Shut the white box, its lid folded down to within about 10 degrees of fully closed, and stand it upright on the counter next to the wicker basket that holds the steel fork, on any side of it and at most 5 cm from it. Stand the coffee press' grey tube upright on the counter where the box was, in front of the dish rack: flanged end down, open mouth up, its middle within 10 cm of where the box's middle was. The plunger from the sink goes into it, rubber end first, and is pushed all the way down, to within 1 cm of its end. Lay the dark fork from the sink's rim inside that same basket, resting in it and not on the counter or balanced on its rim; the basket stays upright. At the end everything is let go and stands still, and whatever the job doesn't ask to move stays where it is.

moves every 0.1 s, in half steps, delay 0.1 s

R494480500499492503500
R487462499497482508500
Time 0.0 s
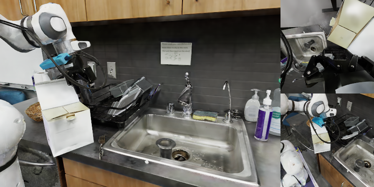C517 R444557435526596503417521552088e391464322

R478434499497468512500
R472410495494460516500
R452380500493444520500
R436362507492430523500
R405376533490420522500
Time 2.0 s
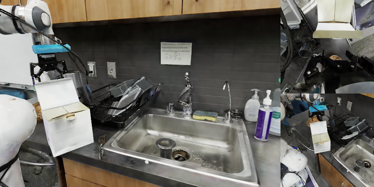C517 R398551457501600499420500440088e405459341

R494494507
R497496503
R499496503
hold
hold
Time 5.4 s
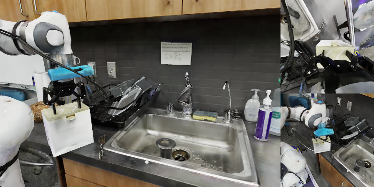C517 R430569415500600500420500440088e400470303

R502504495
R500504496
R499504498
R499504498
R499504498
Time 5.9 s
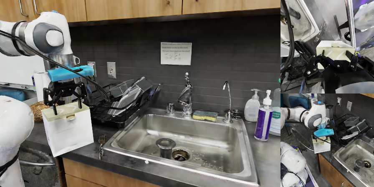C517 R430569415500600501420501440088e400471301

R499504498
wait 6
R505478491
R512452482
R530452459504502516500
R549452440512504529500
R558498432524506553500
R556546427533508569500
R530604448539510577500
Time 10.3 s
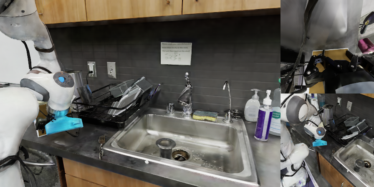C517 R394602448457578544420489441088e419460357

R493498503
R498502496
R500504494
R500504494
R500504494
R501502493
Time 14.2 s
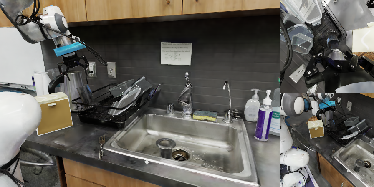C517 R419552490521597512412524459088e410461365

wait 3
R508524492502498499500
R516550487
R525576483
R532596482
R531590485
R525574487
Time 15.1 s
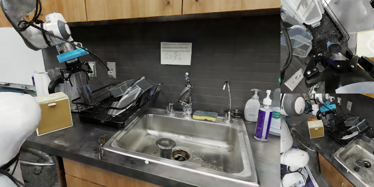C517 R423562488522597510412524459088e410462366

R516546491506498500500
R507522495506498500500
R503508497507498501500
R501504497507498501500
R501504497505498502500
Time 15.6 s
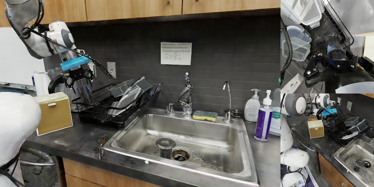C517 R425568487523597510413525458088e410462368

R500504496
R501504493
R500500494
R497496493
R496494495
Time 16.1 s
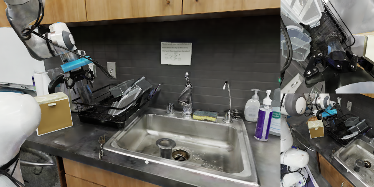C517 R426569487522597512412525459088e411462368

R497494497
hold
hold
hold
hold
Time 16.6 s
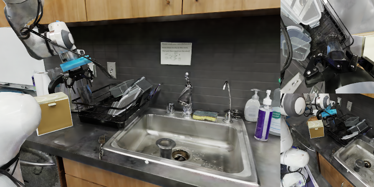C517 R425568487522597513413525459088e411462366

R501502502500500500460
R501502502500500500460
R501502502500500500460
R501502502500500500460
R500502500500500500460
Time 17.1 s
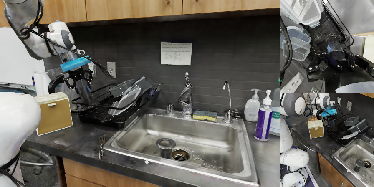C517 R425568486522597513413525459065e411462366

R498502501500500500460
R498502501500500500460
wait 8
R500482500
R500460500
R500440500
R500418500
R501404497
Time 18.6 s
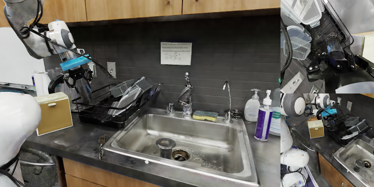C517 R425565487522597514413526459065e411461365

R503398497
R500386500
R494372502
R495392483
R498418468494500502490
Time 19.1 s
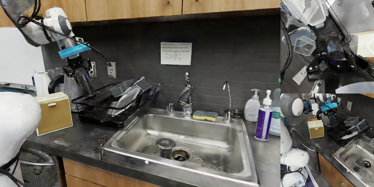C517 R426549487523596515413527459065e412460360

R499450435491498504490
R500472411489496505490
R497494373488496507490
R496510341487494510490
R496520321487494510490
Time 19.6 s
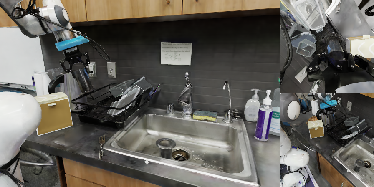C517 R426546475522597509413524456065e414459349

R500524314488494512490
R502532308491492515490
R503548301492492516490e517532319
R503570316499492524490e517542324
R501576343509494531490
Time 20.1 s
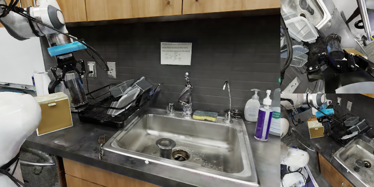C517 R426555445515599503414514450065e418461327

R498574408525496539490
R497574458538498545490
R498560490539500542490
R498546505534500535490
R498520505523500525490
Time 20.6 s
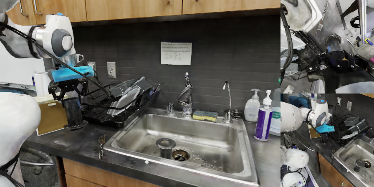C517 R427571434492598519414502450065e423466311

R496500506515500515490
R494486507510500509490
R495480509507502506490
R495480509506502504490
R497482508504502505490
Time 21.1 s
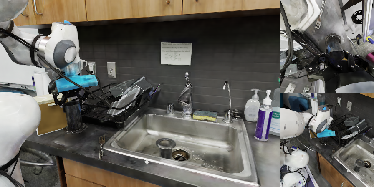C517 R427573435487596523414501450065e424468308

R498484505
R500488504
R501492502
R503496501
hold
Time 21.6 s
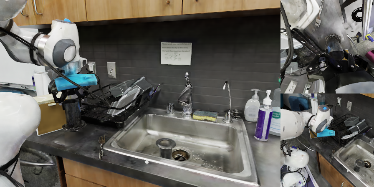C517 R426571435486596526413500450065e425468307

R504500498
R504500498
R504500498
R504500498
R504500498
R504502498
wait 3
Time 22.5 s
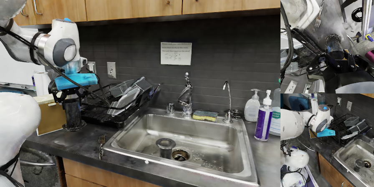C517 R426570435485596525413500450065e425468308

R506524498
R507544497
R507556497
R504560500
R501554502
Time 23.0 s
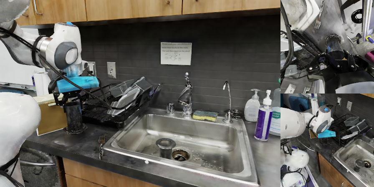C517 R428576434486596523413499450065e425467311

R497546503
R493532505506500500490
R492520506506500500490
R489510505506500500490
R489506505506500500490
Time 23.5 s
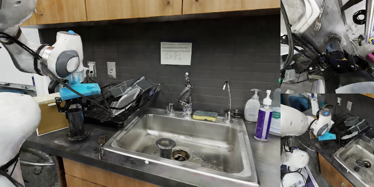C517 R428581434487597522413499450065e424465315

R489504505507500501490
R489504505507500501490
R490504502506500500490
R491504499
R495502498
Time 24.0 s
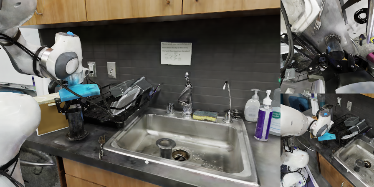C517 R428581435487596525413501450065e425465315

R496502495
R496502495
R498502494
R498502496
R500502496
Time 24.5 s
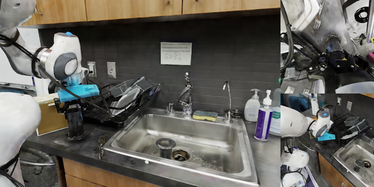C517 R427581435486596526414501450065e425465315

R500502496
R501502497
R501502497
R501502497
hold
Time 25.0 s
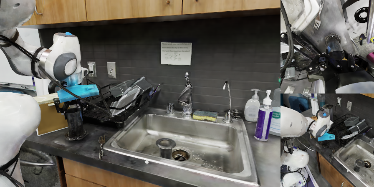C517 R427581435487596526414502450065e425465314

hold
hold
hold
hold
R501502497498500501514
R501502497498500501513
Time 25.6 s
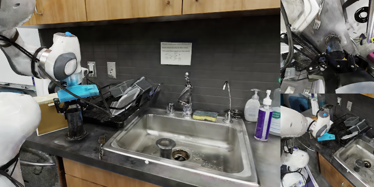C517 R427581435487596526413502450065e425465314

R501502497498500501513
R503500501500500500508
R503494507
R504492509
R504492509
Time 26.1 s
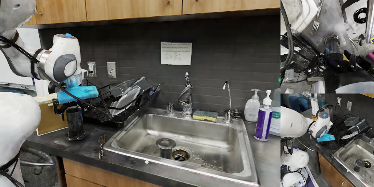C517 R427582434486596525413500450078e425465314

R504492509
R504492509
R503494507
R502496504
R501480502
R500460500
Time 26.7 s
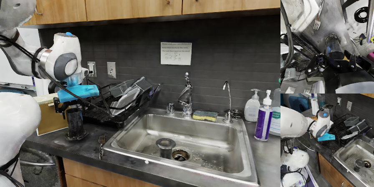C517 R427581435487596526413501451078e425466313

R499440498
R498426496
R516424487
R536430478498502501500
R582460463496502500500
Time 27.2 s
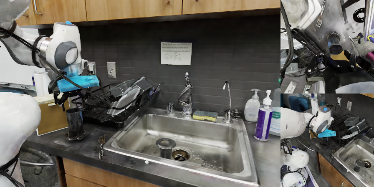C517 R429570436486596525414501450078e425468309

R619486452495500498500
R648520444494498496500
R660542441494496496500
R665554444492494497500
R665562448490494498500
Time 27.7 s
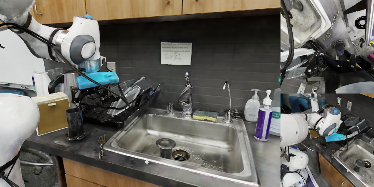C517 R453571427488597523413501451078e424469307

R670564457490492496500
R674566466489492494500
R679568472489492489500
R681568480487492490500
R678568484487492490500
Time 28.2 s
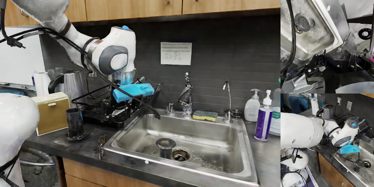C517 R483582418489598518414500449078e428465321

R681566487487492490500
R659554487486494488500
R631536492487494484500e436498772
R632528490484492478500e434524766
R610528488483492481500
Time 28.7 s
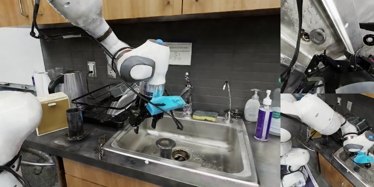C517 R507590417490598517414500449078e429462353

R589536480483492490500
R559532480487494495500
R535522485493496499500
R517510495
R507504501
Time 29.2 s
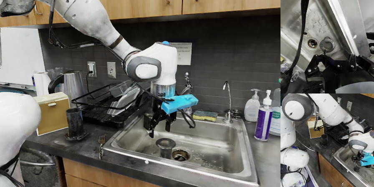C517 R518595414496600507416500446078e425467375

R503502503506500504500
R502502504506500504500
hold
hold
hold
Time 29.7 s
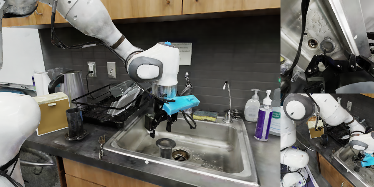C517 R518595414494599509416500446078e426467376

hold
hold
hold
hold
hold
